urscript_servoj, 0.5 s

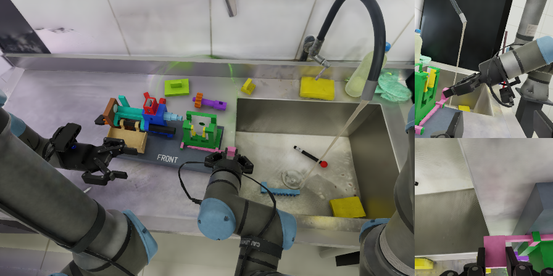R joints -12 -109 -143 -12 38 -99, 413 -3 305, 77 -8 -63, 10 99 1, 25. L joints -38 -112 -124 -122 55 163, 324 260 390, -6 -100 0, -96 6 27, 75. Camera 73 10 1020, 47 8 -88, 9 -100 -4
servoj([-0.2080, -1.8990, -2.4916, -0.2051, 0.6664, -1.7213]) # right
rq_move(182) # right
servoj([-0.6581, -1.9569, -2.1617, -2.1298, 0.9685, 2.8522]) # left
rq_move(36) # left

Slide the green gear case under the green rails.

servoj([-0.2060, -1.9054, -2.4770, -0.2132, 0.6656, -1.7200]) # right
rq_move(255) # right
rq_move(37) # left
